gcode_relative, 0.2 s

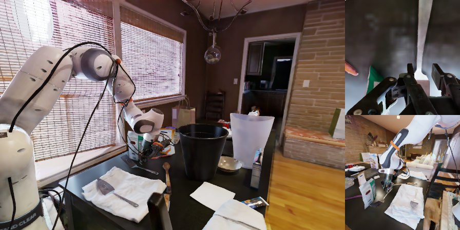R 570 179 56, -7 32 -95, -96 -27 -2, 33. Camera 19 -610 556, 69 69 -21, 71 -71 1

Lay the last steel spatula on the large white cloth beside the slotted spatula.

G91 G1 X0.3 Y-0.1 Z-0.1 A-0.1 B-0.2 C0.0 S33.0
